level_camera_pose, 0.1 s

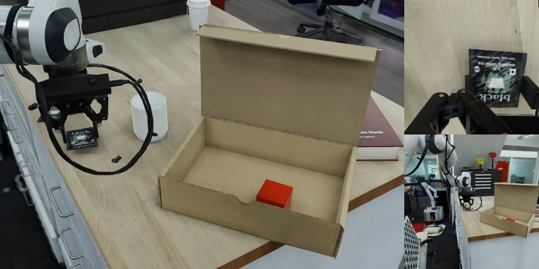R -266 563 782, 1 100 -1, -96 1 -28, 62. Camera 590, 0 58 81, 100 0 0
R433641445501600499404501472062

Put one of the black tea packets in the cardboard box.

R433639445500600500404500472023
